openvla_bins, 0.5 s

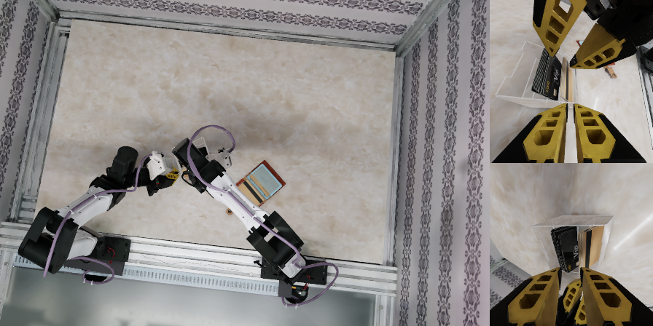R -153 -2 1382, -27 -15 95, 23 95 22, 25. L -213 36 1404, 83 -5 55, 32 86 -39, 7. Camera 1451, 0 -18 -98

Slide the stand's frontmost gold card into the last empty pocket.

128 129 132 127 129 129 68 134 126 130 128 128 129 19
